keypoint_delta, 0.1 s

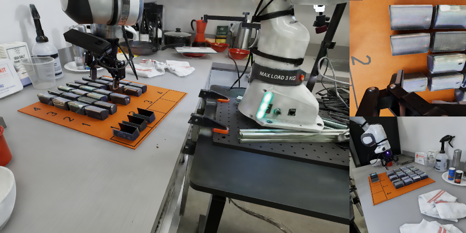R -229 258 654, -17 98 8, -89 -19 41, 87. Camera 350, 3 50 87, 100 -5 0

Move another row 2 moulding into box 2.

R458518497519494566510481561
